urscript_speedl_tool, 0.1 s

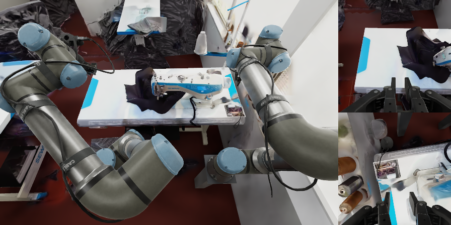R 409 659 591, 0 100 -1, -99 0 14, 39. L -386 512 543, 0 87 48, 100 -1 2, 20. Camera 928, -1 85 52, 100 2 0

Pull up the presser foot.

speedl(in_tool([-0.007, 0.034, -0.048, 0.00, 0.01, 0.13]), a=5) # right
rq_move(139) # right
speedl(in_tool([0.000, 0.000, 0.000, 0.00, 0.00, 0.00]), a=5) # left
rq_move(194) # left
